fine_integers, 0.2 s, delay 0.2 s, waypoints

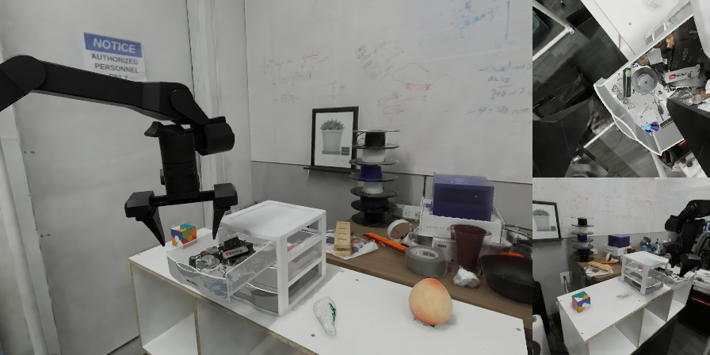R 438 -39 185, 6 5 -100, 79 -61 2, 86. Camera 149 -480 390, 75 64 -19, 64 -77 -4
43814,-3902,18453,-28060,-13710,-1155,8600

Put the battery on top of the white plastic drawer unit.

43929,-3705,16741,-28088,-13738,-1245,2697
